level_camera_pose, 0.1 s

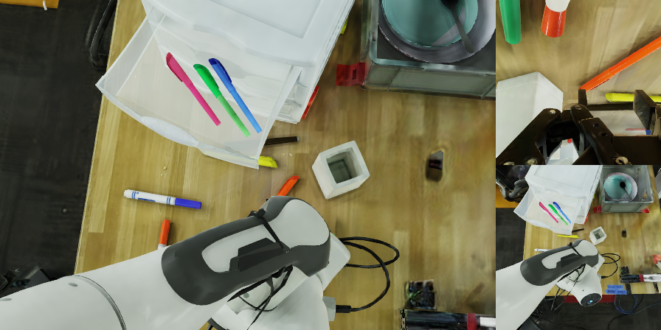R 63 901 143, 2 77 64, -100 -1 4, 46. Camera 955, 0 97 24, 100 0 0
R516725286502577564400499504046

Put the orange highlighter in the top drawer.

R517732292502577564400500504046
